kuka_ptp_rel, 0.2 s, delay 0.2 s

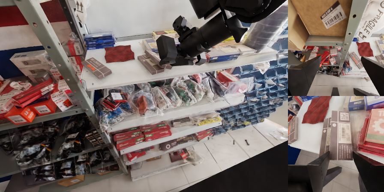R joints 28 105 49 8 -7 24, 375 -88 26, 53 41 -74, 22 -91 -35, 44. L joints 0 68 73 -44 1 -1, 348 308 292, 77 -1 -63, 0 -100 1, 86. Camera 46 79 232, 68 -17 -71, -25 -97 0

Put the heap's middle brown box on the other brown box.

R: PTP_REL {A1 1.42, A2 -1.55, A3 1.72, A4 -3.06, A5 0.98, A6 1.06}
R: GRIP(0.0)
